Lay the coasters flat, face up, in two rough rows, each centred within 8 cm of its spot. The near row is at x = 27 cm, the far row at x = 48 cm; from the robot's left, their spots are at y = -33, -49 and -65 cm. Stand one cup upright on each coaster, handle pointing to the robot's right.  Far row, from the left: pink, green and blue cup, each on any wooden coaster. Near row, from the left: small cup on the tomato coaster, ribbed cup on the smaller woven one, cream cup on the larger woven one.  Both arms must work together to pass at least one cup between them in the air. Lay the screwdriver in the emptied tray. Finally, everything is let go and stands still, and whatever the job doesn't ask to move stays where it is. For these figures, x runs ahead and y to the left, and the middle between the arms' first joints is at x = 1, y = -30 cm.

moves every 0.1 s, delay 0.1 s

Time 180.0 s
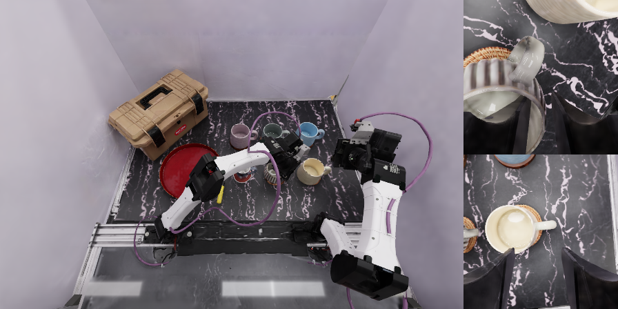C559 R598660342505568573600501491050 L556698340551586504554471421031

L495483504
L493467507500500500500
L493452511501500498500
L491450514502500497500
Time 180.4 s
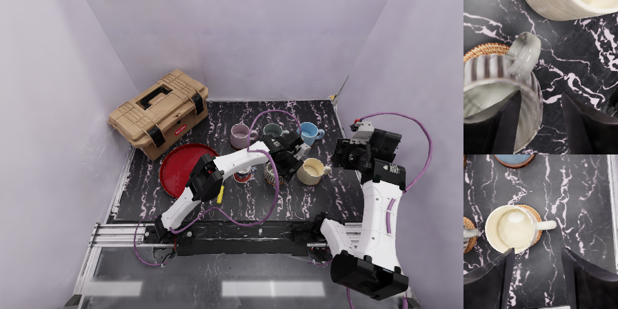C559 R598660342505568573600501491050 L556693340551586504554471421042

L487459514502499498500
L487469513504497496500
L491470513508495493500
L482476506509491492500
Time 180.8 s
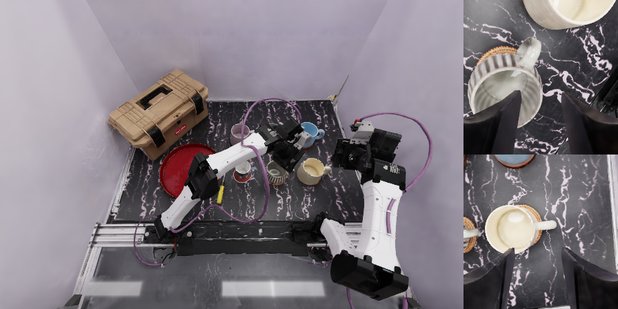C559 R598660342505568573600501491050 L555682343555583506554470421042

L474483503510487493500
L452501494509481499500
L438513490509476503500
L422520484509471507494
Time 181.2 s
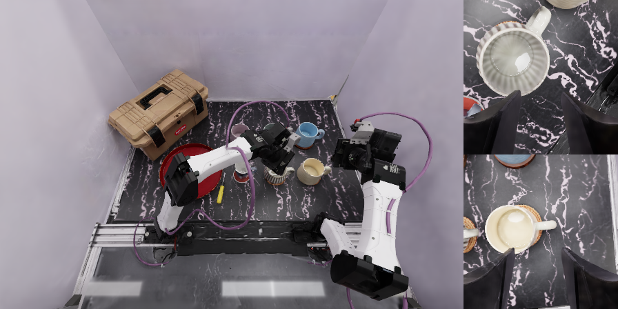C559 R598660342505568573600501491050 L538682338553583517563474427042

L414519482510468509494
L417508483513466507493
L420501486514465506500
L423506489515464506500
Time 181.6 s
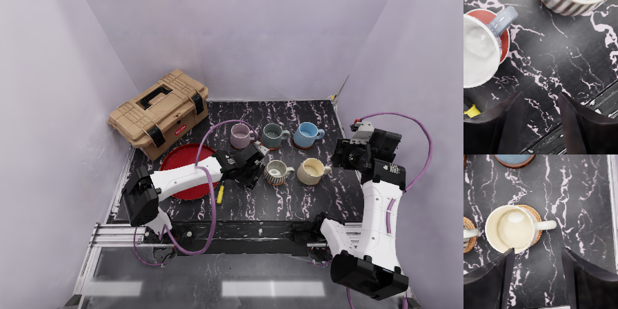C559 R598660342505568573600501491050 L511686327539585535582486445034

L424515491514464507500
L429532492511468509500
L435542494509471511500
L450537498507477510500
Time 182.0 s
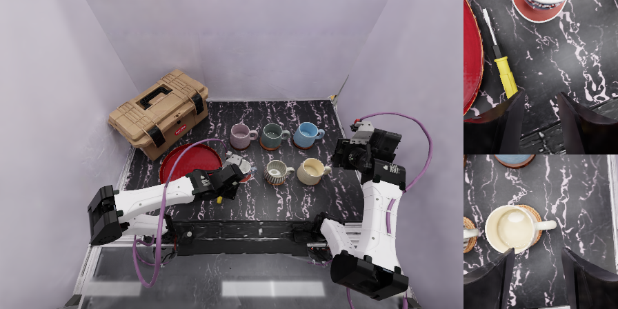C559 R598660342505568573600501491050 L493690322526582551593492465034

L463529501507482508500
L480513506507488505500
L488505508506491503500
L494501509506494503500
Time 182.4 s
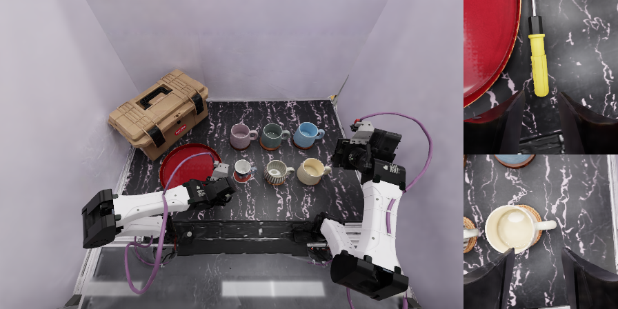C559 R598660342505568573600501491050 L482699320514582555598498478034

L494501508505495503500
L494501507505496504500
L493502506504497504500
L494502505503497504500
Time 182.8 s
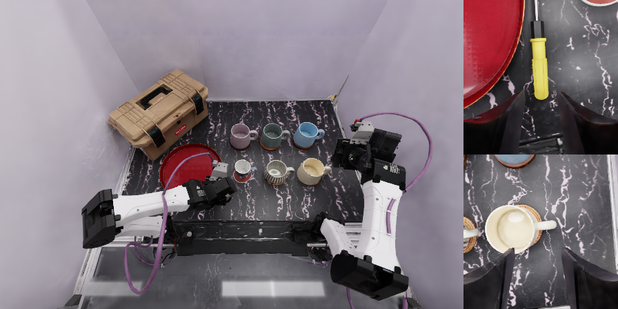C559 R598660342505568573600501491050 L482698321513581557598497481034

L495503503502498504500
L496503502501499503500
L497503500
L498502499
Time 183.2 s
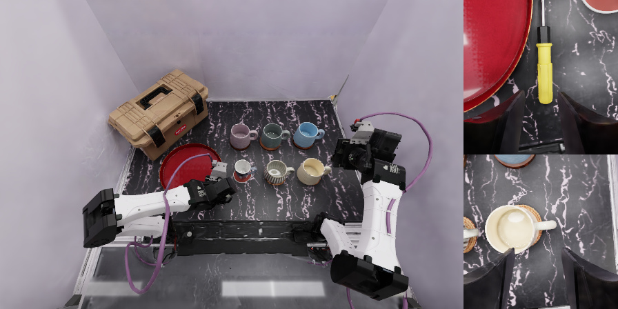C559 R598660342505568573600501491050 L481698322510579560599500483034

L498502499
L499502499
L499502499
L499501499
hold
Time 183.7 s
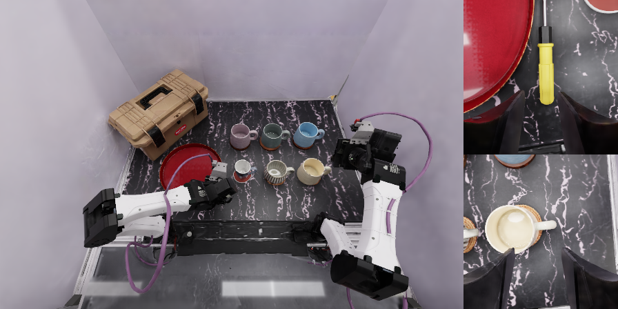C559 R598660342505568573600501491050 L481699322510579560599501483034

hold
L501506499
L503512499499499501500
L505522499
L509528500
L509525501501499497500
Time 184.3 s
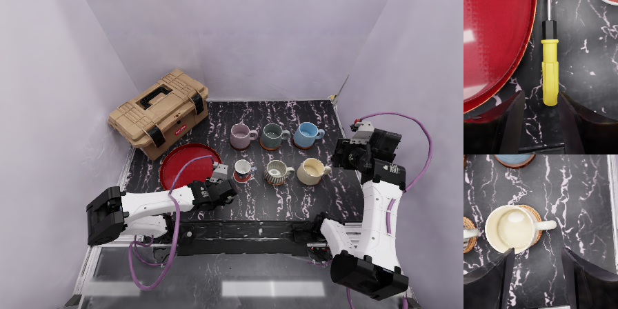C559 R598660342505568573600501491050 L480705321505581558598506483034

L510519503502498495500
L500500500500500500500
L500500500
L501493500
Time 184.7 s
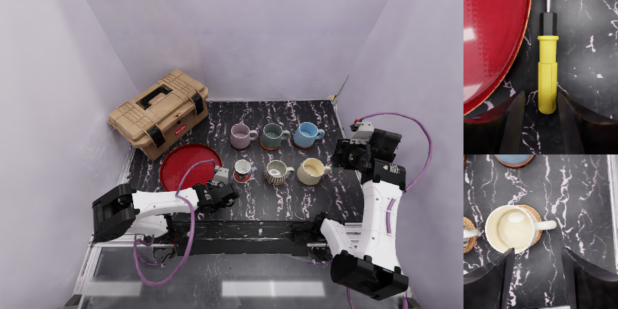C559 R598660342505568573600501491050 L480709320505582558598506483034

L505491502
L506491503501500497500
L507491503501500497500
L507490503501500497500
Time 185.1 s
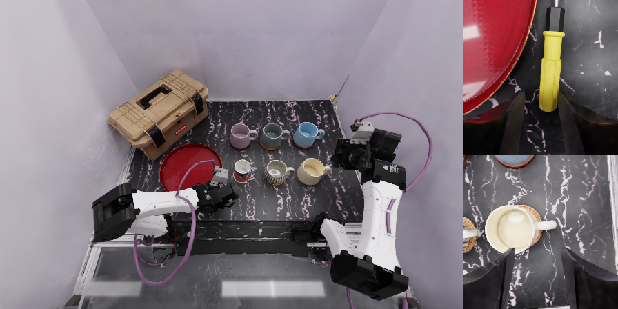C559 R598660342505568573600501491050 L479709320503582557598508483034

L507491503501500497500
L507491503501500497500
L507492503501500497500
L505494502
L502497500
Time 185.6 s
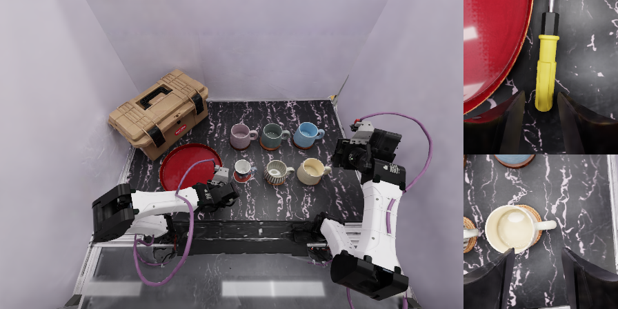C559 R598660342505568573600501491050 L480707321505582558598506483034

L500492500
L499486499
L500474500
L500466499
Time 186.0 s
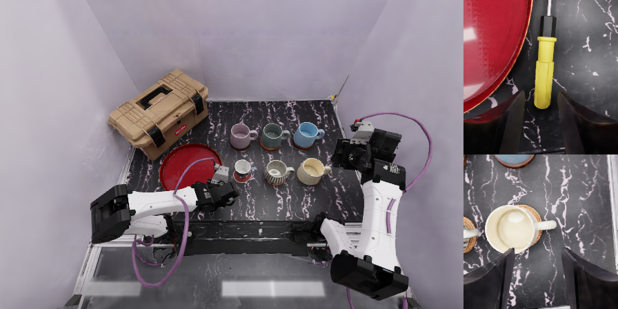C559 R598660342505568573600501491050 L481704321506581558598505483034

L501474501493500500500
L502486501486499500500
L503501501482499501500
L504510500479500502500
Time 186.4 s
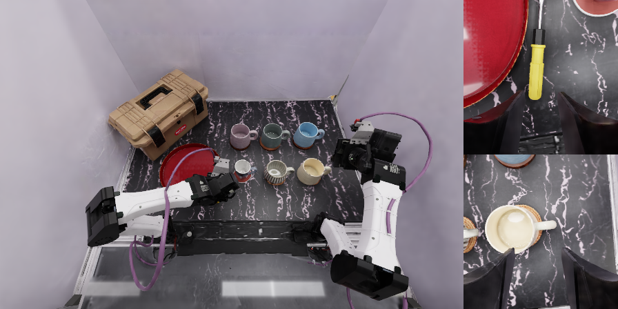C559 R598660342505568573600501491050 L483694323509583556599500485034

L504513495483502502500
L502511493488503501500
L501508492493503501500
L501507494495502501500
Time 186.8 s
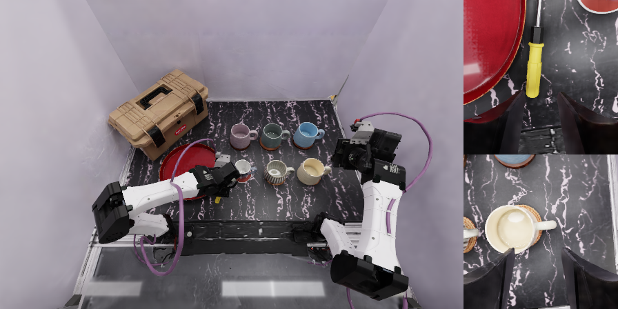C559 R598660342505568573600501491050 L484695323508589545599499486034

L501506496496501501500
L501506497497501501500
L501505498
L500503499
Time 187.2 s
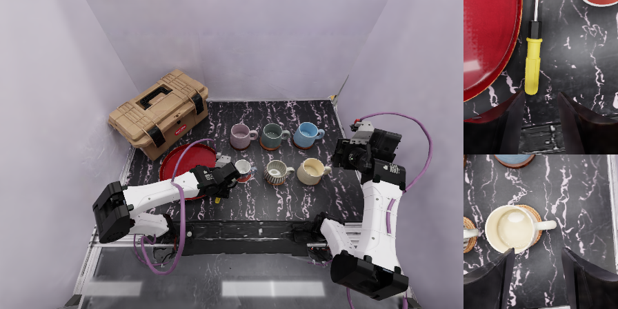C559 R598660342505568573600501491050 L484696322508591542599499484034

hold
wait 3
L498505501500501500500
L496510501500503501500
L492522502500506501500
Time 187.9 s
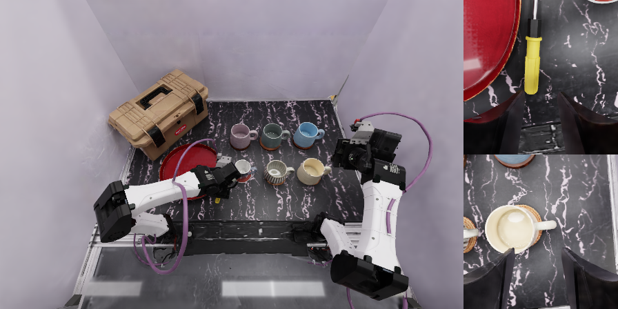C559 R598660342505568573600501491050 L484697322508591541599499484034

L489533501499509502500
L489539499499508502500
L494535499500506501500
L502527501501504499500
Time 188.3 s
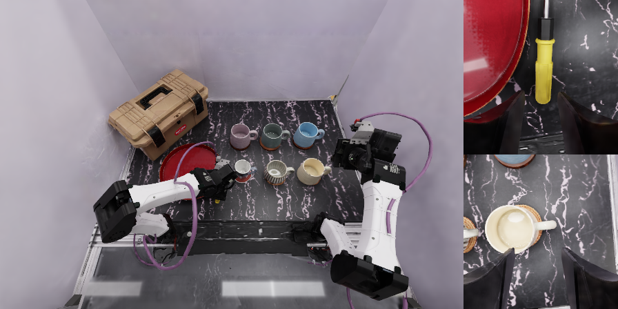C559 R598660342505568573600501491050 L480704322507592539598502478034

L503523501501503498500
L503518501
L501516500
L499513499
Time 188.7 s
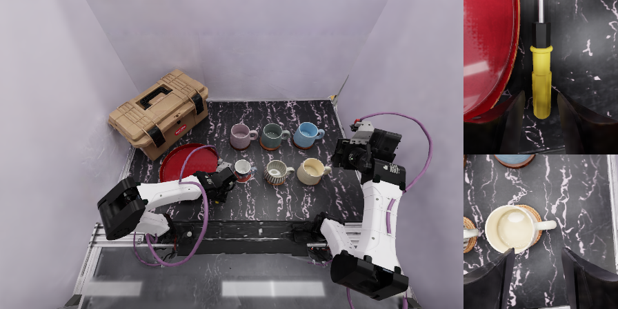C559 R598660342505568573600501491050 L481710323509592539597501475034

L498511498
L497509498
L497507498
L496508497
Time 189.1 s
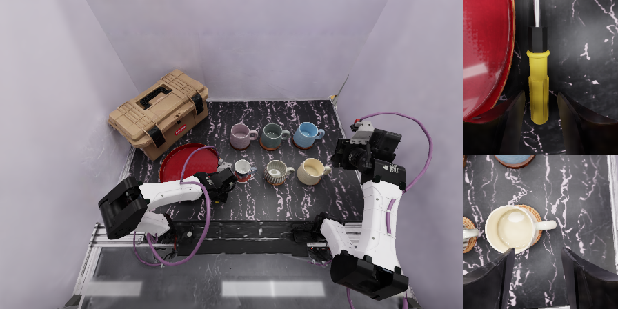C559 R598660342505568573600501491050 L482711323510591540597500475034

L496508497
L496507497500500501484
L496506497500500501485
L495506497500499502478
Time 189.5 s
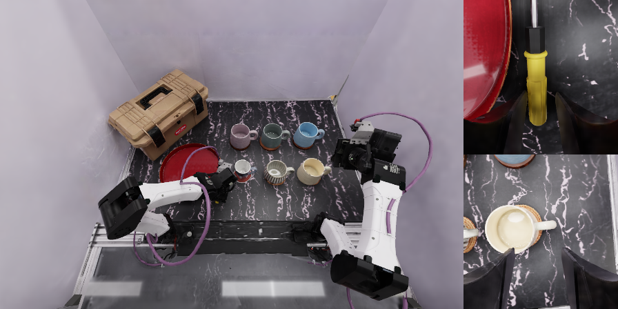C559 R598660342505568573600501491050 L483711323511591540597499475025

L494506497499499502488
L493503496499499502490
L493499496499499503491
L493490496499499503491
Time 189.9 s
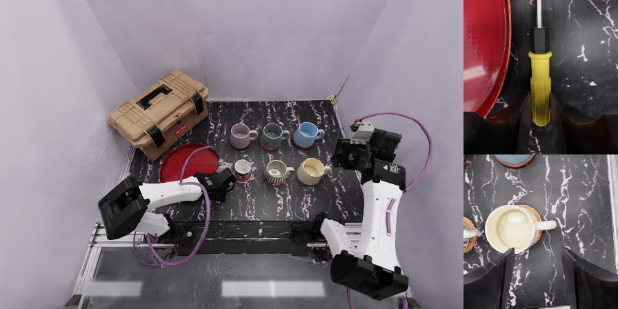C559 R598660342505568573600501491050 L483711323512591540597499474018

L493481496
L493473496
L496464498
L502463502
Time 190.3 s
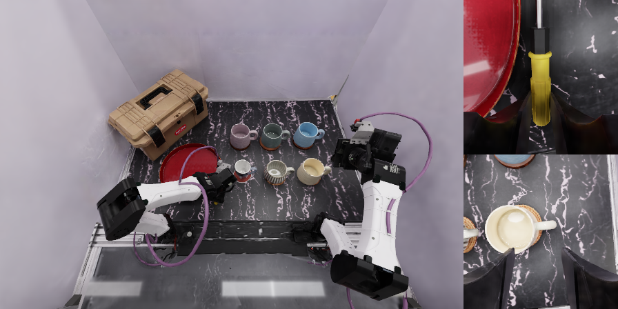C559 R598660342505568573600501491050 L480710322508592538597502474018

L505465504503499497490
L504474503502499497490
L502480502
L504482503502499498490
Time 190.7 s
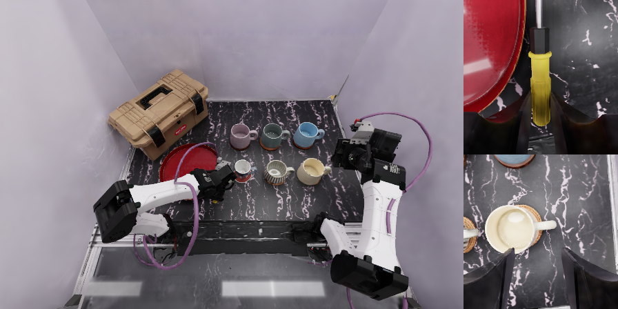C559 R598660342505568573600501491050 L480705321507593537597503474018

L506482505503499497490
L507481505503499496490
L508482506503499496490
L507484505503499496490
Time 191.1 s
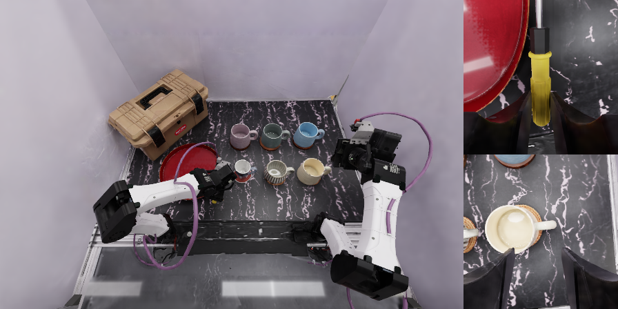C559 R598660342505568573600501491050 L480703321507593537597503474018

L504490504502499497490
L500497501
hold
hold
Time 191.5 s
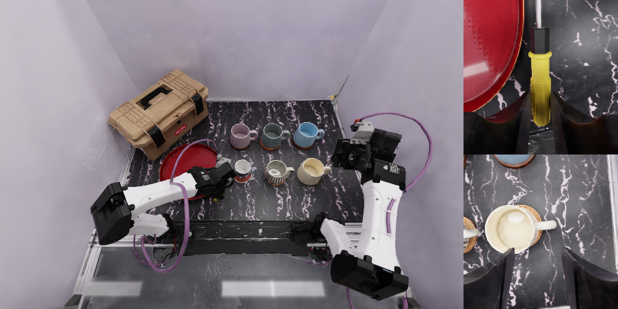C559 R598660342505568573600501491050 L481700322510592539597500475018

hold
hold
L495495504501499500490
L490490507501498501490
L479480516501495500490
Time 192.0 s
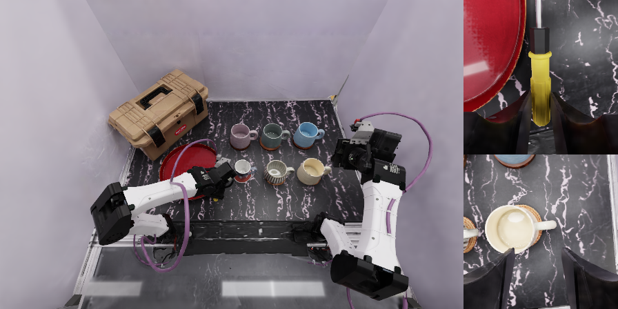C559 R598660342505568573600501491050 L480700323509592539597501476018

L470472523502494499490
L456475537504492498490
L446483544504492497490
L437501539500492500490
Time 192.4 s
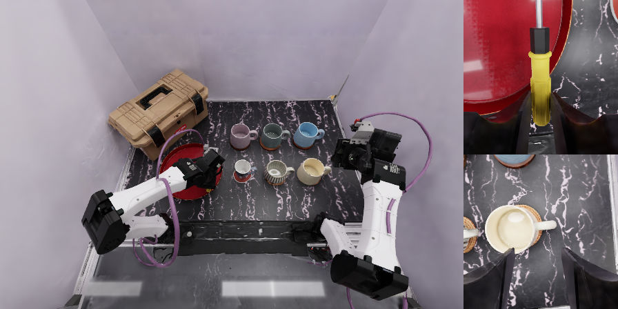C559 R598660342505568573600501491050 L470692332506590544599498490018

L433515530496494503490
L450533519494499503490
L465546511494503502490
L487551505495507501490
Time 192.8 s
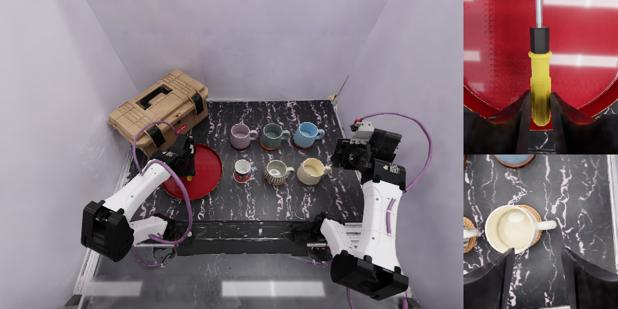C559 R598660342505568573600501491050 L448694343496590543600500508018

L500548503498508499490
L507534504501507498490
L507525506502506497490
L507517506502505498490
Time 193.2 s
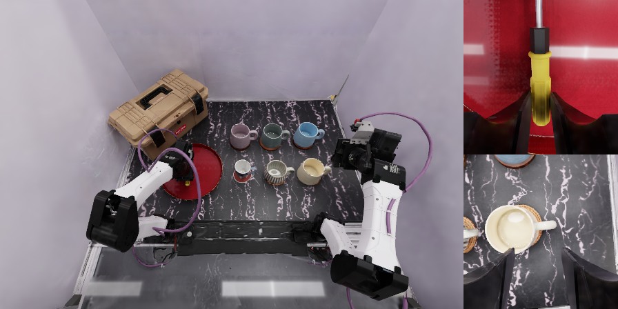C559 R598660342505568573600501491050 L445706342496592539600502505018

L506513503501504498490
L504511500500504498514
L503510497499504499500
L503511496498504499520
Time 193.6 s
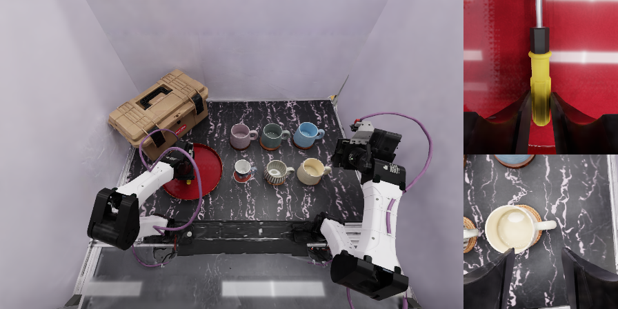C559 R598660342505568573600501491050 L446707345498591542600501504024

L503512495498504499509
L503512495498504499506
L503512494497503499500
L502510494497503499500
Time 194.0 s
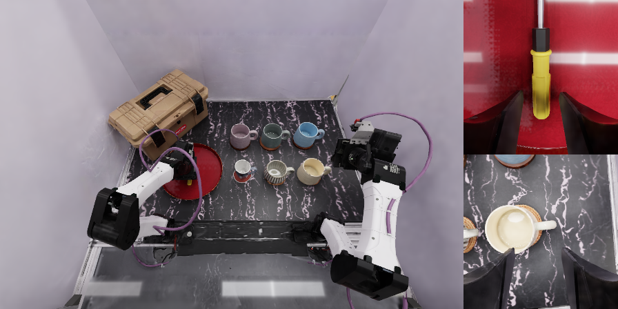C559 R598660342505568573600501491050 L446707345498591542600501503038

L502507497
L501504499
hold
hold
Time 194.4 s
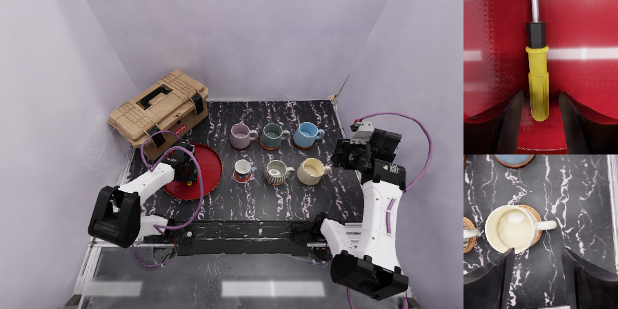C559 R598660342505568573600501491050 L447709343500592540600500501038

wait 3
L500492499
L500485499
L499467499
L500449501
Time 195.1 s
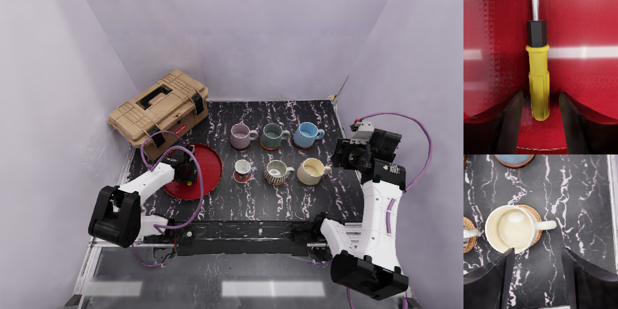C559 R598660342505568573600501491050 L446709342500592539600500501038

L493428500
L485419494
L476425483
L474434476497501502500
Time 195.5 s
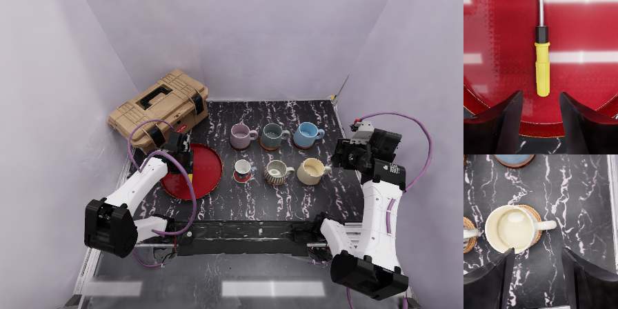C559 R598660342505568573600501491050 L443687346500590544600498503038

L479452474495502502517
L485464476494503501517
L492478481495503501512
L497485487497503500500
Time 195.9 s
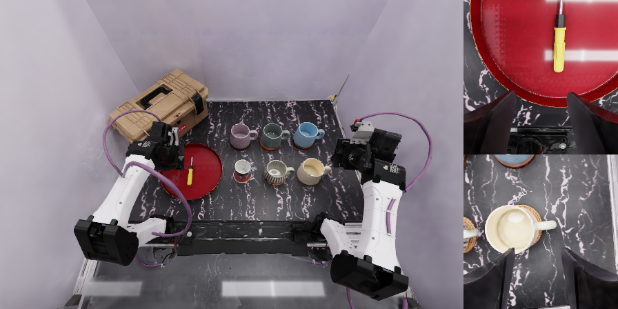C559 R598660342505568573600501491050 L438677342499591542600500503055

L501489491
L501490495
L501489497
L501488498
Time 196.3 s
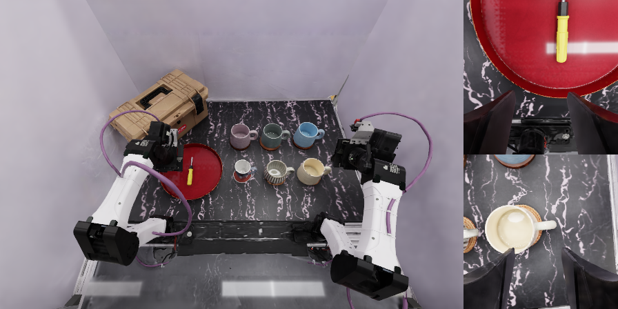C559 R598660342505568573600501491050 L437676339499592538600500501055

L501489499
L501491500
L500496500
hold
